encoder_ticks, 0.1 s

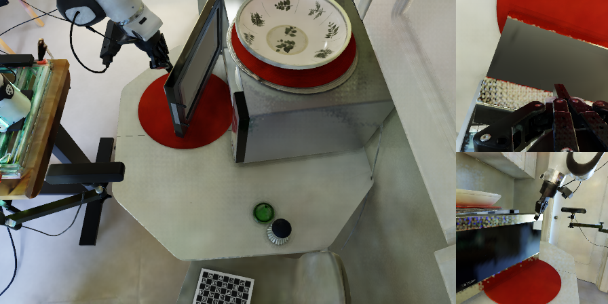R joints -11 0 7 -132 0 153 -3, 602 -34 285, 35 -1 -94, 3 100 0, 0. Camera 735 -716 1018, 3 47 -88, 100 -4 1
1925,2052,2131,551,2050,3791,2016,0

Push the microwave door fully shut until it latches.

1916,2143,2118,658,2029,3799,2029,0
